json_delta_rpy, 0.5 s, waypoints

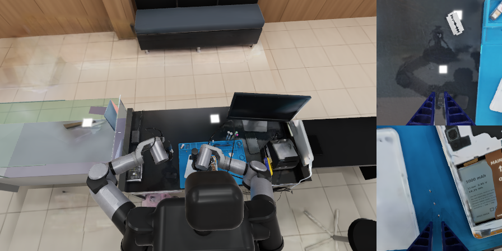R 286 -47 26, 0 0 -100, -34 -94 -1, 12. L 360 181 111, 17 1 -98, 1 -100 0, 13. Camera 30 36 1225, 45 -1 -89, -5 -100 -1

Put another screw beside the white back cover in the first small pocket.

{"right": {"position": {"x": -1.2, "y": -2.4, "z": -14.5}, "rotation": {"roll": -0.2, "pitch": 0.0, "yaw": -0.1}, "grip": 0.13}, "left": {"position": {"x": 0.0, "y": -0.1, "z": 0.0}}}
